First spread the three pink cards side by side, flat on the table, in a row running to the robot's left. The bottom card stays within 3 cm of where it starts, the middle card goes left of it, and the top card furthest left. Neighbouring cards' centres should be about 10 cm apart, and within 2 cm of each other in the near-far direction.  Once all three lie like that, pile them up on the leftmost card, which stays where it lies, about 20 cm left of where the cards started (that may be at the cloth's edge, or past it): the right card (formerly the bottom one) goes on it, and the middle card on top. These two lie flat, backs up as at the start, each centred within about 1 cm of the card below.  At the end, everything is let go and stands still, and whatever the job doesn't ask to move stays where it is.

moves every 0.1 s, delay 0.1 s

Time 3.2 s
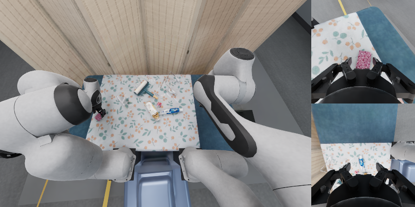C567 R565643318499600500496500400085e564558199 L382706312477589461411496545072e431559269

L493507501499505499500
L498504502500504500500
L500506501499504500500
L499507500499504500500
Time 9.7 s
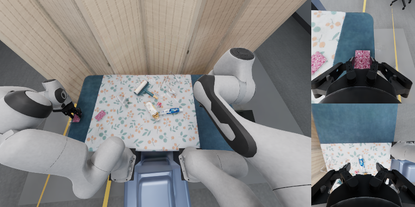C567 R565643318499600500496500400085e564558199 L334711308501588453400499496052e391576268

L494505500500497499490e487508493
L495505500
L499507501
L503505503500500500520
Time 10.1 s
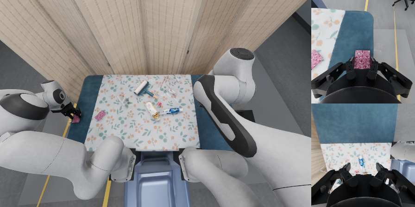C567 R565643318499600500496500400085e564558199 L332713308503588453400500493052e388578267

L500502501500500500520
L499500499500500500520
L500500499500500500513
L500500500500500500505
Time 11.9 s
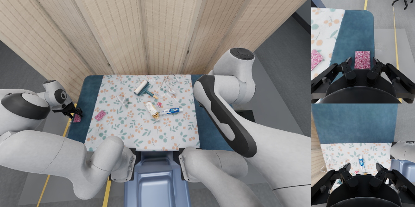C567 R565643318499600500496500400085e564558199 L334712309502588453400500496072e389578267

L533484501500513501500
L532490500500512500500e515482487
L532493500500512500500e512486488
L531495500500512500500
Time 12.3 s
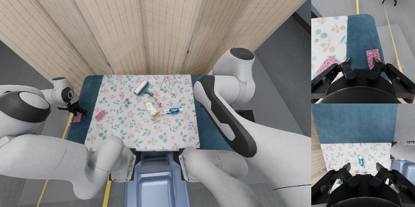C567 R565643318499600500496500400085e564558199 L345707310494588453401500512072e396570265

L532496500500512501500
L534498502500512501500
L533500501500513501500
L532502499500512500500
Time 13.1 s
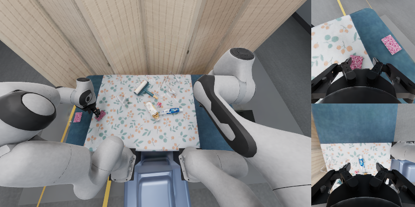C567 R565643318499600500496500400085e564558199 L371707312479588458411500545072e407563263

L510504499500505500500
L509504501500504500500
L507506500500503500500
L506507500500503501500
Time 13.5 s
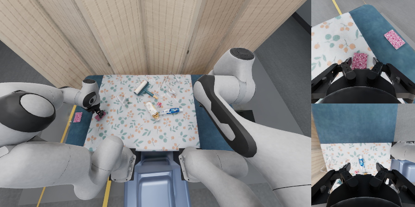C567 R565643318499600500496500400085e564558199 L377710312476588460415500552072e407563263

L506506501500503501500
L505505500500503501500e493503498
L504504499500503500500e492503497
L502505499
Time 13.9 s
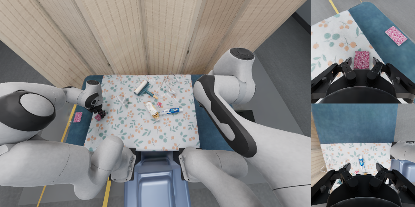C567 R565643318499600500496500400085e564558199 L380712312473588461417500556072e406564263

L500505499
L500502500
hold
hold
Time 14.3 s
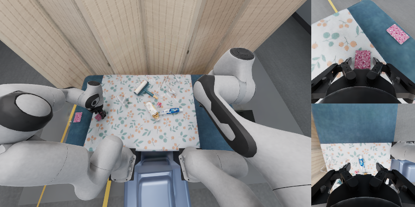C567 R565643318499600500496500400085e564558199 L380713312474588461418500557072e404565263

hold
hold
L499500500500500501481
L500500500500500501481
L500500500500500500485
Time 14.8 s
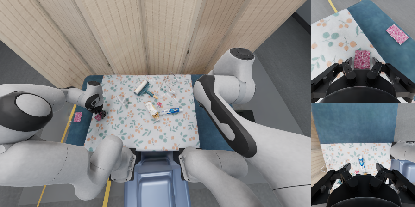C567 R565643318499600500496500400085e564558199 L380713312473588462418500557064e404565263

L501500500500500500493
hold
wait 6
L500496500
L500492500
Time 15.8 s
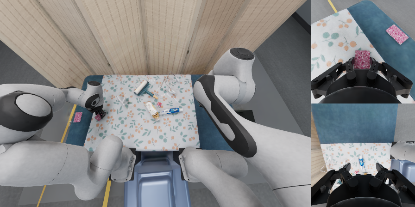C567 R565643318499600500496500400085e564558199 L380713312473588462418499557053e404564263

L493485499500500500472
L487481498500500500472
L489488498500500500473
L497496499500500500473
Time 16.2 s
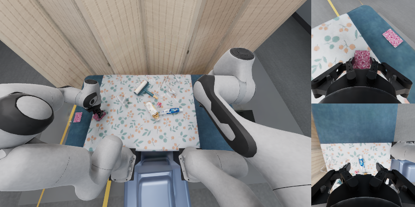C567 R565643318499600500496500400085e564558199 L377708312473588462417499556052e407562261

L503502500500501499473
hold
hold
hold
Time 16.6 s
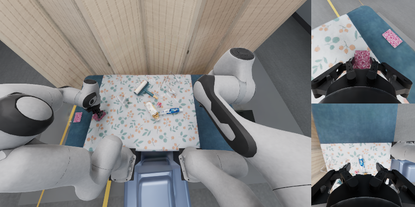C567 R565643318499600500496500400085e564558199 L377708312473588462418499557052e408562260

hold
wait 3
L495498500500495500490
L489496499500490500490
L482495499499485500490
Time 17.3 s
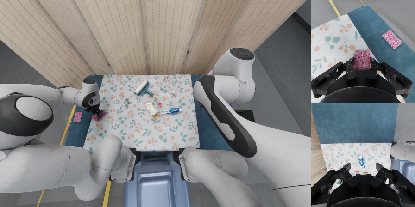C567 R565643318499600500496500400085e564558199 L376707312474589461415499553052e407562260

L480497499499483500490
L479500499499482499490
L478501499500482499490
L479504499500482499490e476513498
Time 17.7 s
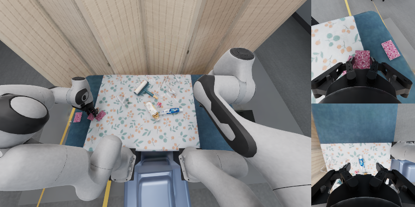C567 R565643318499600500496500400085e564558199 L367706311485588456405499531052e402564260

L481506500500483500490e476514498
L489505501499489500490
L492506501499491500490
L495506500500491500490
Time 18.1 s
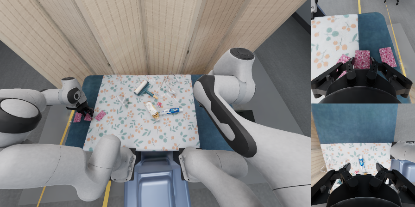C567 R565643318499600500496500400085e564558199 L360708310494588454401499511052e394569259

L492509500500490499490
L493508499500492499490
L497507501500494500490
L500506501499494500490
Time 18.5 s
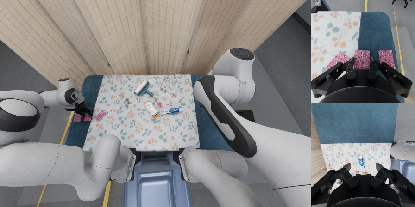C567 R565643318499600500496500400085e564558199 L357710310500589454400500499052e391572260

L499507500499494500490
L498508500500497500490
L500507501
L501504500500500500520
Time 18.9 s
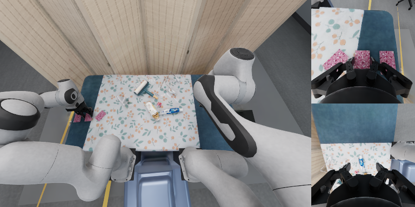C567 R565643318499600500496500400085e564558199 L357713310503589454400500493052e389574260

L501502500499499500520
L499501500499499500520
L500501500500500500513
L501501500500500500505
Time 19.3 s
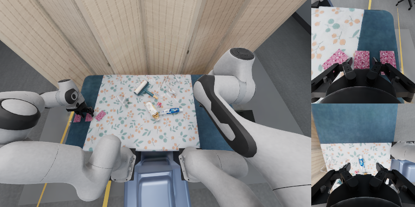C567 R565643318499600500496500400085e564558199 L357713310503588453400500493070e389574261

hold
hold
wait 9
L502495501500504500500
L505490501500508500500
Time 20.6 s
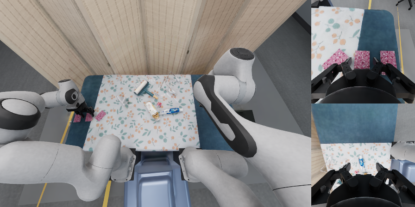C567 R565643318499600500496500400085e564558199 L357713310503588453400500493072e389574261

L514485501500514500500
L521483500500517500500
L526489501500519501500
L526493501500519501500
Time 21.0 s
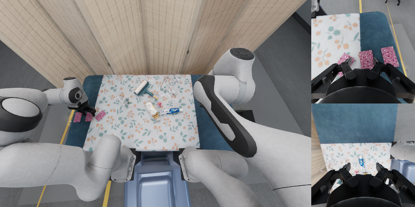C567 R565643318499600500496500400085e564558199 L363708311493588453401500514072e395569260

L526500501500518500500
L524503501501517499500
L514502500501511500500
L511504500501509500500
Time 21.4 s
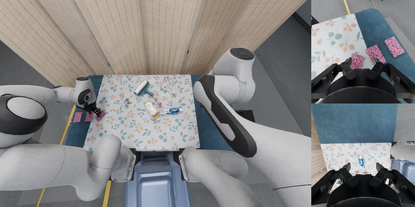C567 R565643318499600500496500400085e564558199 L373708312482588456408500538072e402565260

L509506501500510500500e496502498
L513508501500510500500e494503499
L511507501500507500500
L503503500500503500500
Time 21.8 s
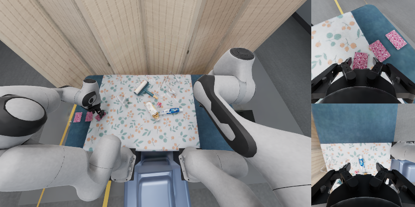C567 R565643318499600500496500400085e564558199 L378710312476588459414500550072e402565260

L502504501501503500500
L503505501501504500500
L504508500500506500500
L503507500500505500500
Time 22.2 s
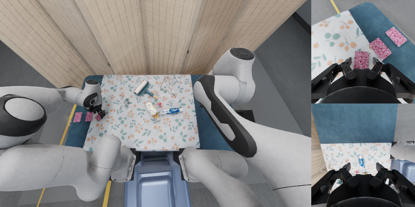C567 R565643318499600500496500400085e564558199 L379712312474588461417500555072e401565260

L501506501e490506499
L500505501e489506498
L499503500
hold
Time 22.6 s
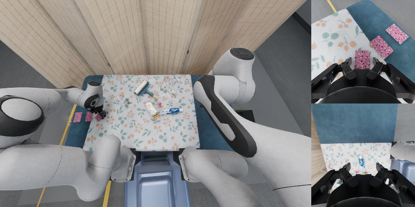C567 R565643318499600500496500400085e564558199 L380714312473588462418500558072e399567260

hold
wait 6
L500499500
L500499500500500500481
L500500500500500500481
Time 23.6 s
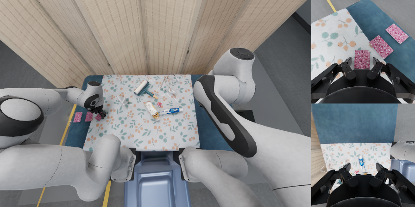C567 R565643318499600500496500400085e564558199 L380714312473588462418500558072e398567260

L501500500500500500485
L501501500500500500493
hold
hold
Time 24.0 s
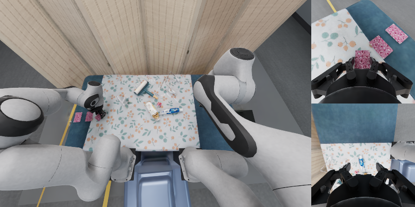C567 R565643318499600500496500400085e564558199 L380714312472588462418499558053e399566260

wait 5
L500496500
L500492500
L494485500500500500472
L487479499500500500472
L490486499500500500473e504494489
L497494499500500500473e498499494
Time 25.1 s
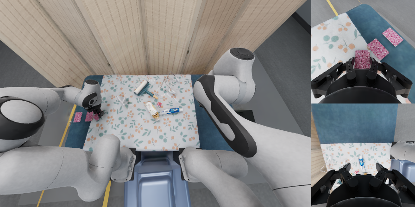C567 R565643318499600500496500400085e564558199 L377709312472588462418499558052e401564258

L502500500500501500473
hold
L498497501
L498498500
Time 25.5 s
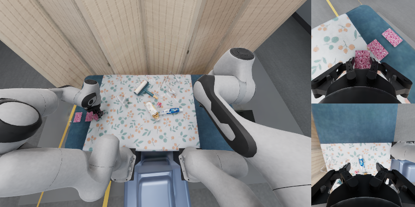C567 R565643318499600500496500400085e564558199 L377708312472588462418499558052e401564257

hold
hold
hold
hold
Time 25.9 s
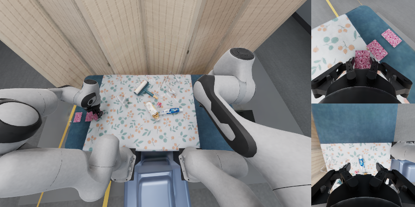C567 R565643318499600500496500400085e564558199 L377708312472588462419499558052e401564257

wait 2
L490498499500495500490
L479496499500490500490
L467495499499487499490
L465497499499486499490
L473498500500488499490
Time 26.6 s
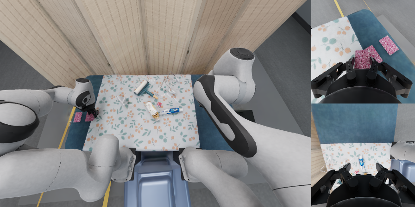C567 R565643318499600500496500400085e564558199 L367706311478588459411499546052e398565255

L473498500500488500490
L471498499499487500490e480513495
L472500499499488499490e478515495
L471503500500488499490
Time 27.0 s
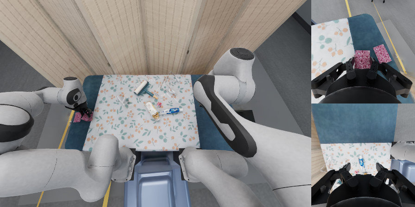C567 R565643318499600500496500400085e564558199 L355705310486588455404499529052e392569254

L471502499500487500490
L474500501499488500490
L476505501500489499490
L480507500499490499490
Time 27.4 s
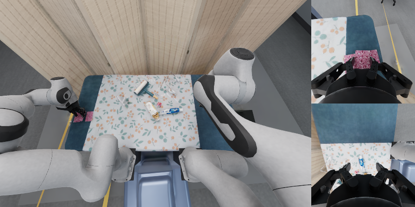C567 R565643318499600500496500400085e564558199 L344706309494589454401499511052e385575253

L480506500499491500490
L483505500499493500490
L491504501500495500490e490511498
L494505500500496500490e490511497
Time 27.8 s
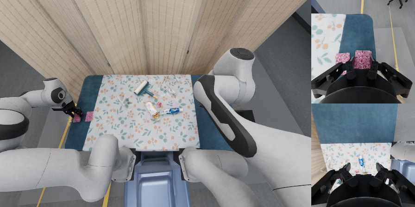C567 R565643318499600500496500400085e564558199 L336708309499588453400499500052e380580253

L494506500500496500490
L494507500499496500490
L495507501499497500490
L496505501499497500490
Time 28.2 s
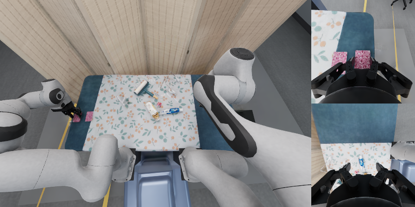C567 R565643318499600500496500400085e564558199 L334710309502589453400499495052e377583253

L497506500
L499507500
L500505501500500499520
L500502501500500500520
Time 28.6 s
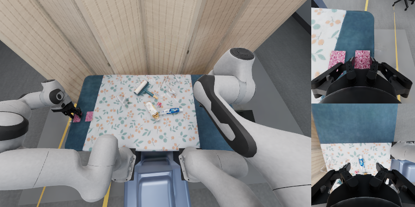C567 R565643318499600500496500400085e564558199 L333712309503588453400500492052e376584253

L499500501500500500520
L500501500500500500513
L501501500500500500505
hold
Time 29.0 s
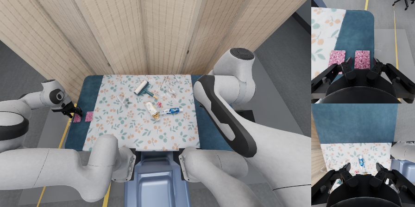C567 R565643318499600500496500400085e564558199 L333712309503588453400499493072e376585253

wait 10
L505493500
L511486501
L525484501
L534486500
L532493500
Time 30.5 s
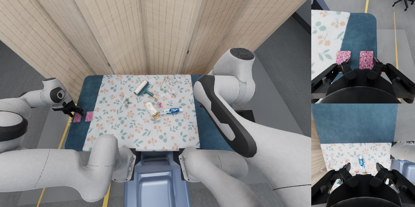C567 R565643318499600500496500400085e564558199 L337708310503588453400499493072e379581253

L526500500
L522504500
L523507500
L518504501
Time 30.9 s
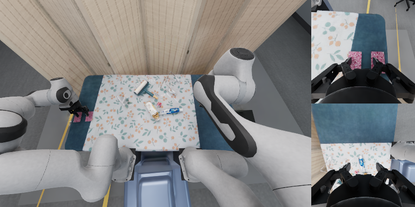C567 R565643318499600500496500400085e564558199 L349708310503588453400499493072e382577253

L510500500
L506503500
L506506499
L506507500
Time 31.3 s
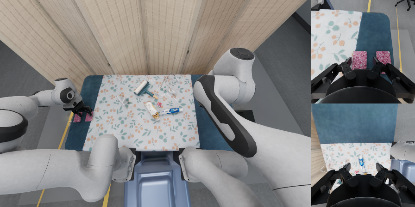C567 R565643318499600500496500400085e564558199 L354710310503588453400499493072e383577253

L505507500
L504505501
L503504500
L501504500
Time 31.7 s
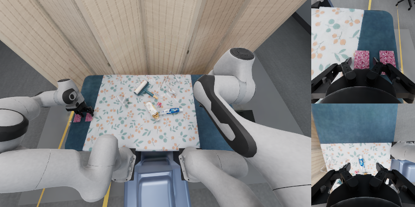C567 R565643318499600500496500400085e564558199 L357713310503588453400499492072e382578254

L500505500
L500504500
hold
hold
